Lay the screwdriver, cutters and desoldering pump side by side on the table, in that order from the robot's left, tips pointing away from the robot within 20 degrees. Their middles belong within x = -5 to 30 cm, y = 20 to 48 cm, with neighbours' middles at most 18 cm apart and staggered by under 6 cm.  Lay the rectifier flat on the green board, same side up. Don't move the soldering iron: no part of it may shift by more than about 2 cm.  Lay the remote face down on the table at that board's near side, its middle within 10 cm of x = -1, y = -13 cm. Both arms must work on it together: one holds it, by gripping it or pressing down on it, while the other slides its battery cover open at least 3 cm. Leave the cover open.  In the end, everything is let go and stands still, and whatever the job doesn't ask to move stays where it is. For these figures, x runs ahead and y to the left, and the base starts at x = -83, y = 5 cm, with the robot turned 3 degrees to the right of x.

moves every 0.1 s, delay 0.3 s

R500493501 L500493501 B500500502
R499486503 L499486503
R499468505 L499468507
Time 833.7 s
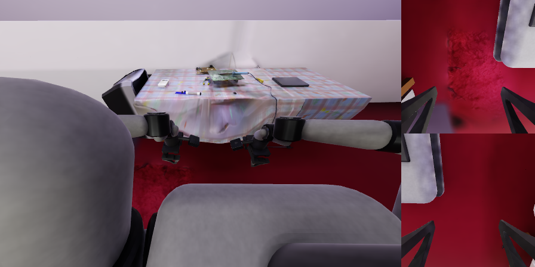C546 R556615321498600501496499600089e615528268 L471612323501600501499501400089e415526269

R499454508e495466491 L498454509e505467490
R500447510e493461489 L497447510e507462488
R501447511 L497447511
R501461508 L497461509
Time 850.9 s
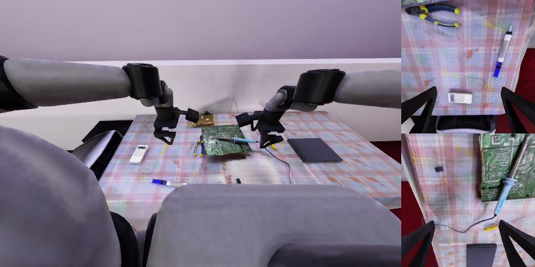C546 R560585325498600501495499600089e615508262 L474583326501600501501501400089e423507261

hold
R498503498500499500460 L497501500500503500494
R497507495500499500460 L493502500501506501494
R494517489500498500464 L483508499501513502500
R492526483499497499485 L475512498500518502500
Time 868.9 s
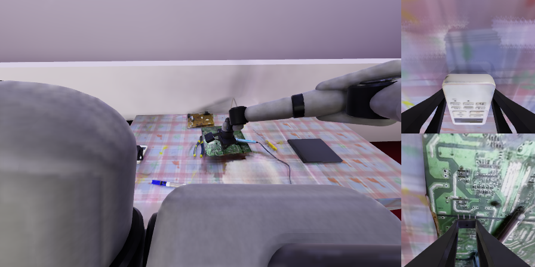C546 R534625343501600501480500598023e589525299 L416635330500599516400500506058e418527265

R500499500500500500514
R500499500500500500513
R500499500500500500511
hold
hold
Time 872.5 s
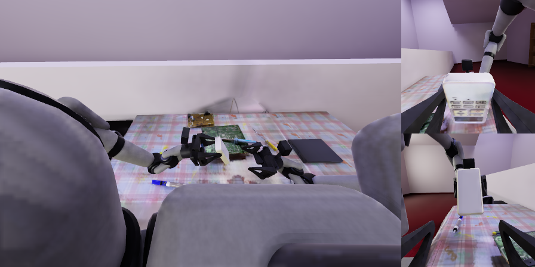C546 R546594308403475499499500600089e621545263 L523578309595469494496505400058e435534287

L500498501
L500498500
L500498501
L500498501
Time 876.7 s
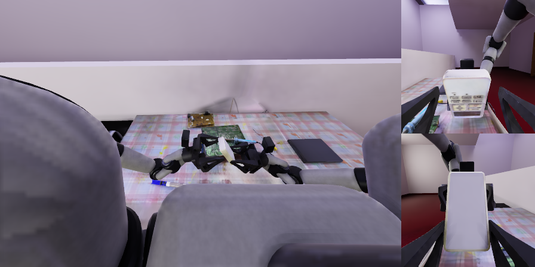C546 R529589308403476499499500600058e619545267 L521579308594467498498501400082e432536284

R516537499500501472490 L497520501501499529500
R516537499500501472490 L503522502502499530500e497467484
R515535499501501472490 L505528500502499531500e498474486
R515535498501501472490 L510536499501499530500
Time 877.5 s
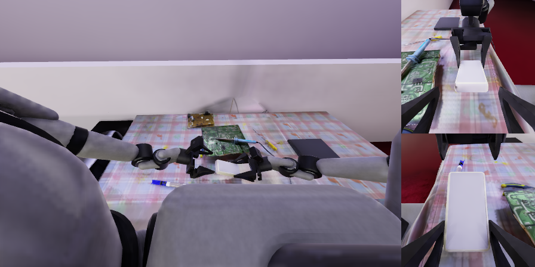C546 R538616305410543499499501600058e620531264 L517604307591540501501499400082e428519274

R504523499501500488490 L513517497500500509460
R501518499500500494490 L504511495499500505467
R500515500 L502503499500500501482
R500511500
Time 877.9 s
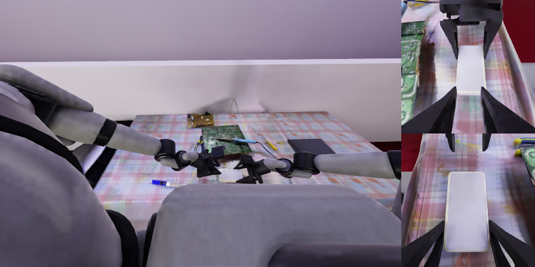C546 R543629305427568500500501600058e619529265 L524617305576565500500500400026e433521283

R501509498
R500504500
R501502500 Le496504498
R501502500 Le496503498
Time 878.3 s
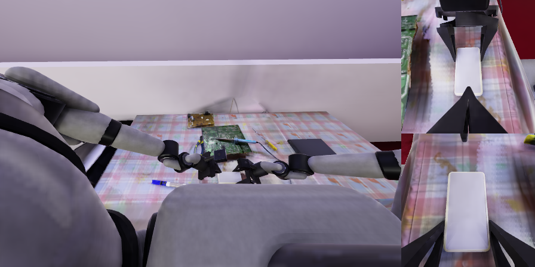C546 R543634304430571499499501600058e619531267 L525619304575567499499500400000e434522284

R501502500
R501502500
R501502500
R501502500
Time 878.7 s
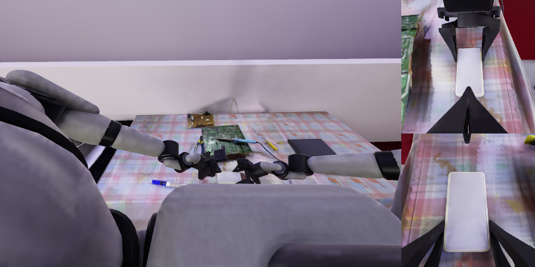C546 R543634304429571499499501600058e619531267 L525619305575566500500500400000e434523284

R501502500
R501502500
R501502500
hold
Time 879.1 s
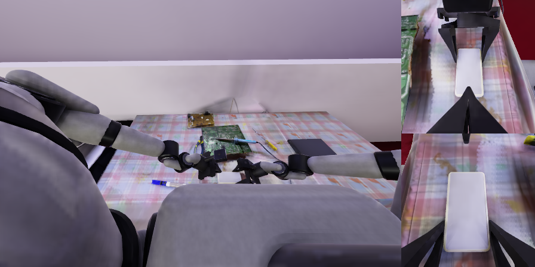C546 R543634304429570499499501600058e619532267 L525619305575566500500500400000e434523284

hold
L503503499
L505506499
L510512501
L514516502
L515519501
L514521499
L509517501
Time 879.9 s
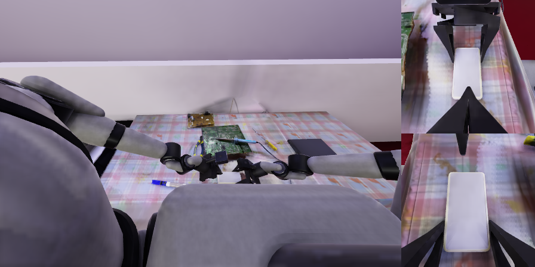C546 R543634304429570499499501600058e619532267 L527622304575567499500499400000e435526286

L505513501
L502507503
L502504503
L502502503
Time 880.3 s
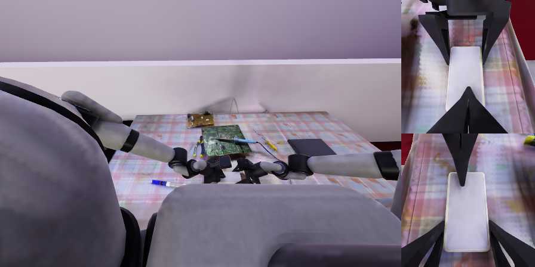C546 R543634304429570499499501600058e619532267 L531629303575567499500499400000e438533290

L502501503
L502501503
L501501503
L501501503
L501501503
L501501503
L501501503
L501501503
L501501503
L501501503
L501501503
L501501503
L499501503
L497501503
L492501503
L488501503
L484501502
L482501500
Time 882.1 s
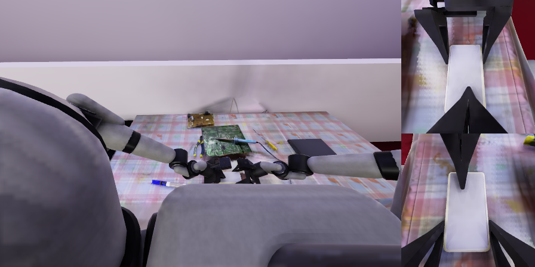C546 R543634305429570499499500600058e619532267 L531631303575566499499499400000e438534290

L481501501
L480501501
L482501501
L484501501e490498490
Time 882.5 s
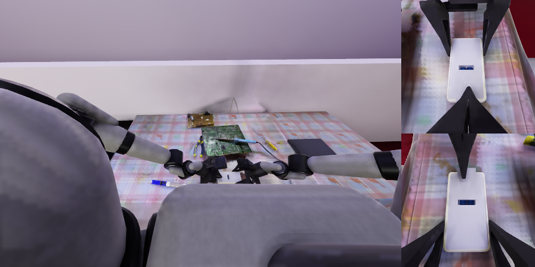C546 R543634305429570499499500600058e618532267 L527631304575566499500500400000e436533288

L488501501e492500492
L491501501
L496501500
L498501501
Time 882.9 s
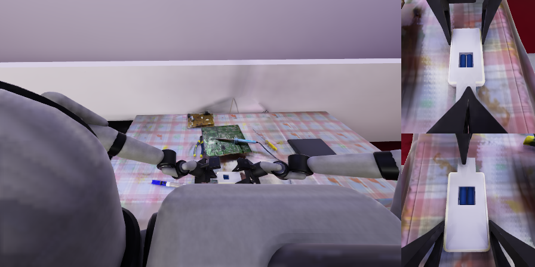C546 R543634305429570499499500600058e618532267 L521631304575566499499500400000e433531285

hold
hold
L498501500
hold
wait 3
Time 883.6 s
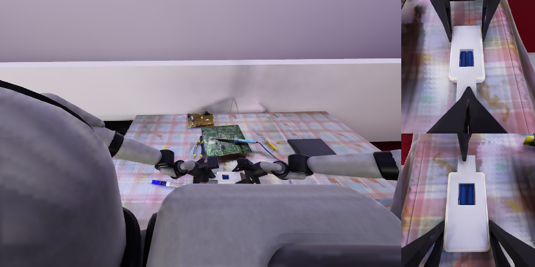C546 R543634305429570499499500600058e618532267 L520631304575566499499500400000e432531284

L499501501
L498502501
L496503500
L494503501
L492503501
L492503501
L492503501
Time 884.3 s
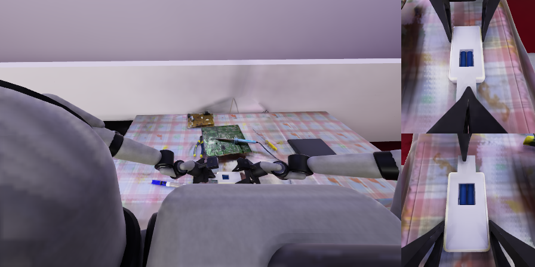C546 R543634305429570499499500600058e618532267 L520631304576565499499500400000e432532284

R501501499 L493503501
R501501499 L494503501
R501501499 L495503501
R501501499 L495503501
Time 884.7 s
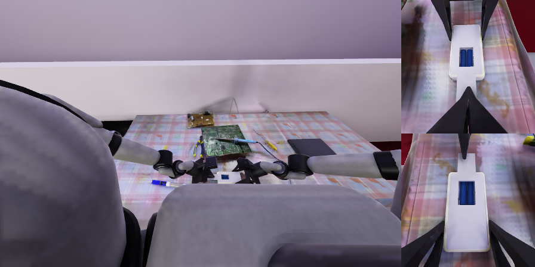C546 R543634305429570499499500600058e618532267 L519631304576565499499500400000e431531284

R501501499 L495503501
L495503501
L495503501
L495503501
L495498501
L495493501
R501501499500500499518 L496483501
R501501499500500499518 L500472502501502501500
R501501500500500499515 L501469506504509502500
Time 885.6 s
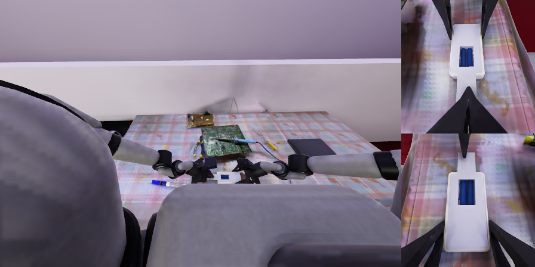C546 R543634305429570499499500600058e618532267 L517631304575566499499500400000e431530283

R499498500 L496472512506514505500
L493481519509520507540
R499498500 L491487524512525508540e507487504
R502494500 L491491526514528509540e509492508
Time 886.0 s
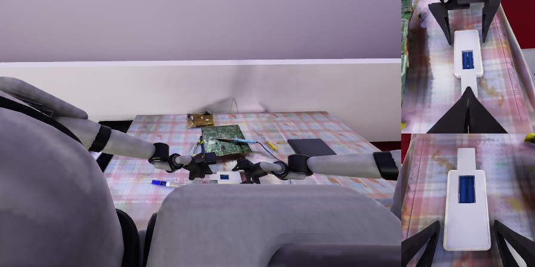C546 R543635305430571499500501600074e618532267 L516622305573568495492502400000e431523280

R504490500 L494491523513529508521
R511478502500501500500 L495492522512529509507
R518470504499503499500 L493492525513529509500
R526464515498508497500 L495491523513530509500
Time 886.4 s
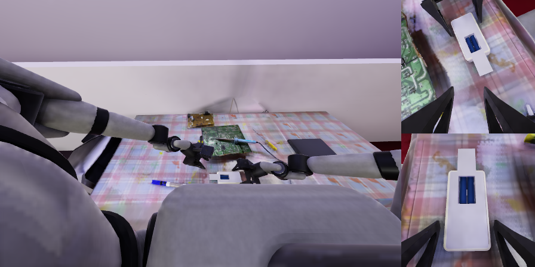C546 R543634305430571499499500600074e619531266 L509619315560579485458514410043e433517282

R530463524497512495500 L494492523512529509500
R536467534496518493473 L494492523512529509500
R538469542495521492473 L494493523512530509500
R540474545494523491484 L494493523512530509500
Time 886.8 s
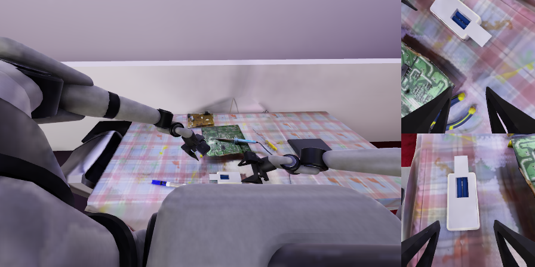C546 R550624307432573502506503600074e619522260 L504618325540589480425519437047e439515287

R540477546494523491500 L495493523512529509500e514501511
R542483548494525490500 L495493523512529509500e513501510
R541486550494525490500 L495494523512529509500
R538492550494524490500 L496499517509525507500
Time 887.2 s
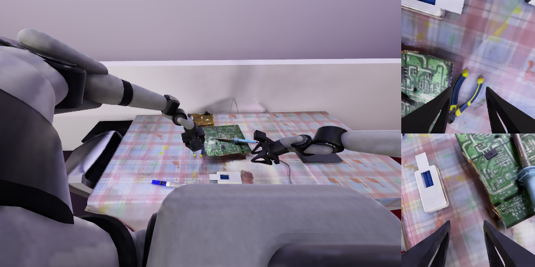C546 R565614323444581514536508593046e619515256 L498616335519597484404515475047e445515292

R538496551494525490500 L501500514507521505500
R536504549494525491500 L504502508505514502500
R534509548494524491500 L505504502502508501500
R528517538494520493500 L506502498500504500500
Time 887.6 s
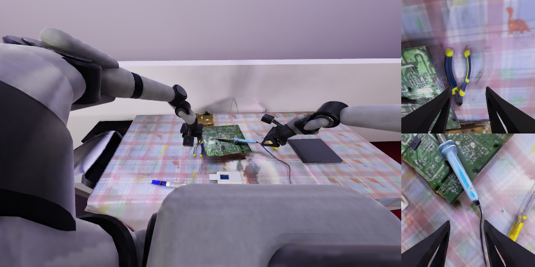C546 R584610343465591523568507573046e617515263 L493615345502600496401502512047e450515295

R520519532494516495500 L508499497499503499500
R509517520496510498500 L507498497
R502513512498505499500e494517514 L506498497
R497507504 L507499497
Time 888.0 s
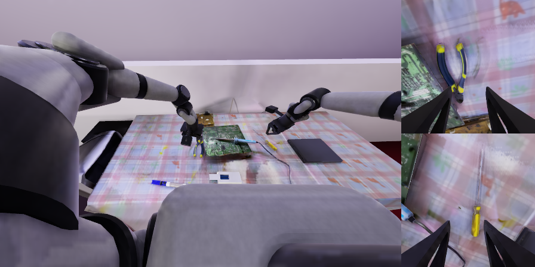C546 R600613362486596525588500547046e613522277 L492616347498600500402499521047e451516297

R500503502 L507499497
L505499498
L503499498
L501499499
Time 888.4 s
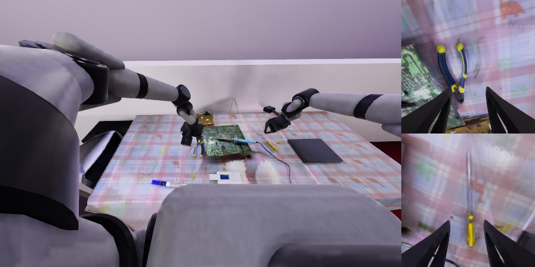C546 R601617366489597524591500541046e610528284 L493616347499600500402499522047e451516297

hold
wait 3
L501504500500500500483
L501509500500500500483
L502520500500500500490
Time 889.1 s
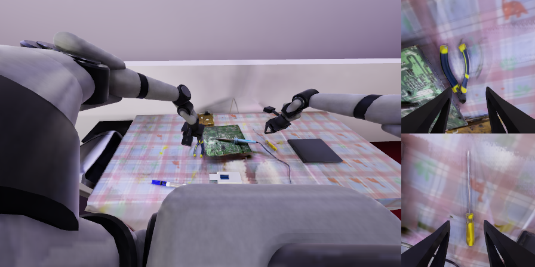C546 R601617366490597523591500540046e610528284 L494616347500600499403500523047e452517297

L503529501
L502535501500500499500
L502536500
L501530500
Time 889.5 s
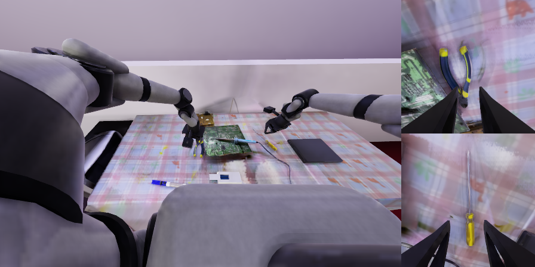C546 R601617366490597523591500540046e610528284 L494621346499600499403500524029e452519298

L501523501500500500500
L501513501
L501507502
L501503502501499500471
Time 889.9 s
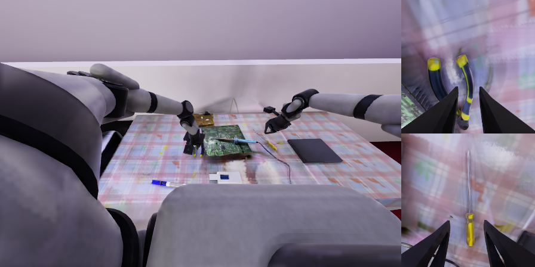C546 R601617366490597523591500540046e610528284 L495633346500600499403501525029e453527301

L500502503501499500471
L500501502501499500483
L499500502501499500490
L499500502501499500490
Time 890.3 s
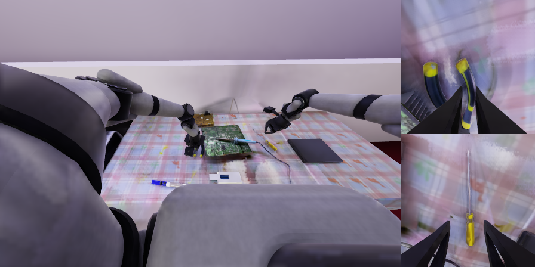C546 R601617366490597523591500540046e610528284 L495636346500600499403501525014e454529301

L499501503501499501490
L499500502
hold
hold
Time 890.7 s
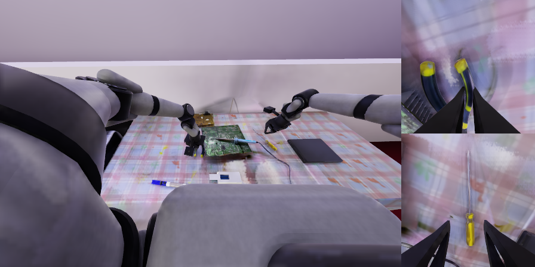C546 R601617366490597523591500540046e610528284 L495636346501600499403501525011e454529301

hold
L496498501
L494497501
L488494500
L483490500
L481482500
L483476499
L480475494
L474477491500499499490
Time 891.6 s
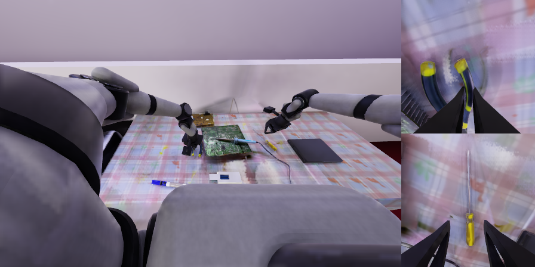C546 R601617366490597523591500540046e610528284 L491634347499600500403499524011e452527300

L460485483499497499490
L449491480499496499490
L441495477499495500490
L440495477500495500490
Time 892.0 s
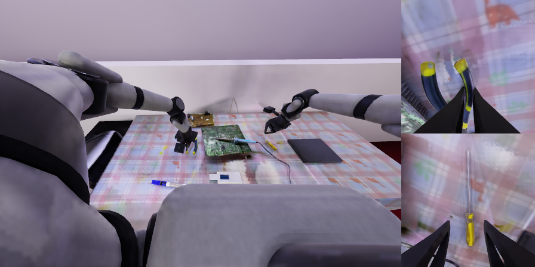C546 R601617366490597523591500540046e610528284 L483626345500600500403500523011e446521295

L442495478500495499490
L442495478500495499490
L441496477500495499490
L442496476500495499490
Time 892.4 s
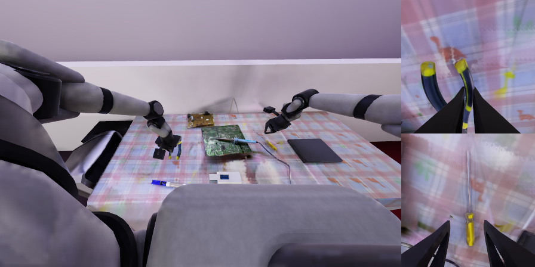C546 R601617366490597523591500540046e610528284 L460626335500600499402500518011e436516285

L442496477500495499490
L443496478501495500490
L449502480501495500490
L458507481500496499490
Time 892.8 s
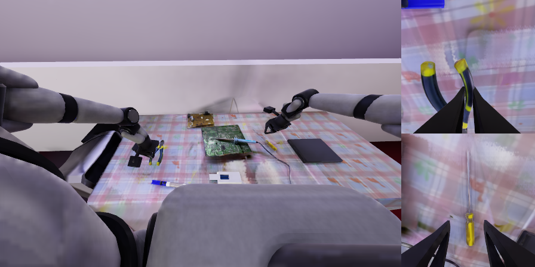C546 R601617366490597523591500540046e610528284 L438625326501600499401501512011e429514275

L474516486
L485521491
L495520495e495515504
L501517498e496514504
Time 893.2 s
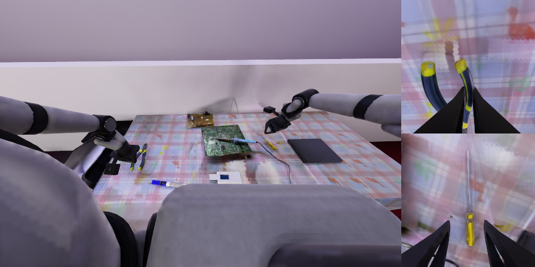C546 R601617366490597523591500540046e610528284 L419627319500600501400500506011e426514269

L502511499
L499507497
hold
L498499501
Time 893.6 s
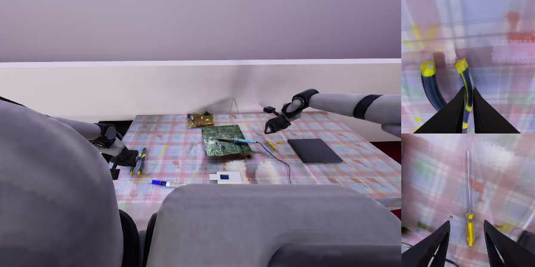C546 R601617366490597523591500540046e610528284 L417634318501600500400501506011e424519270

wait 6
L501499500500499500518
L500499500500499500518
L501500500500500500516
L501500498
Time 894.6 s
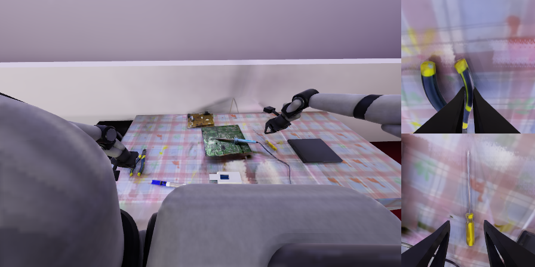C546 R601617366490597523591500540046e610528284 L416636317501600500400501506011e424520270

L501500498
hold
hold
L500495499
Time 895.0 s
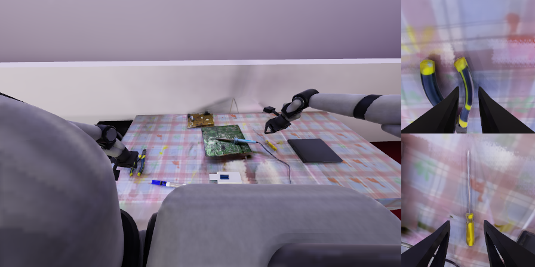C546 R601617366490597523591500540046e610528284 L416635318501600500400501506026e424520270

L500490499
L502480499499499500500
L502473498499497500500
L510472496500491500500
L516474493501486500500
L526482487500479500516
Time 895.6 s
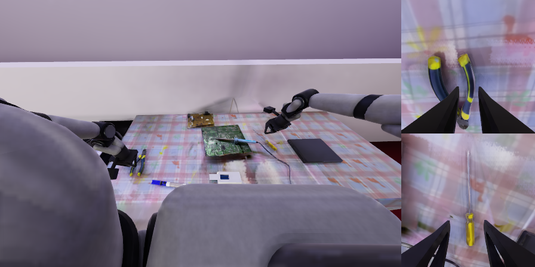C546 R601617366490597523591500540046e610528284 L417631318501600499400501505026e424517268

L530488485500474501516
L534493485500472500510
L533494485500472500500
L533493485500471500500
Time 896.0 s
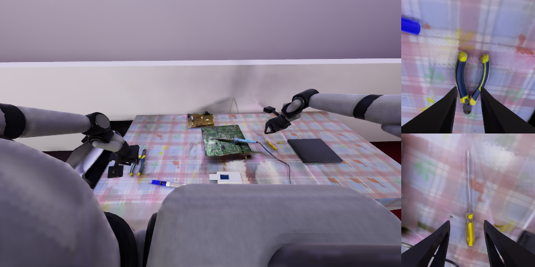C546 R601617366490597523591500540046e610528284 L425622314501600499402501482036e423511261

L535493485500471500500
L535493485500471500500
L535494485500472500500
L535494484499472500500
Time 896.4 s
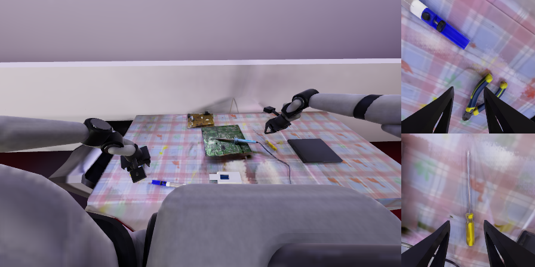C546 R601617366490597523591500540046e610528284 L440620308501600500417500445041e423508251

L535494484499471500500
L536494484499471500500
L536496483499472500500
L532500485499477500500
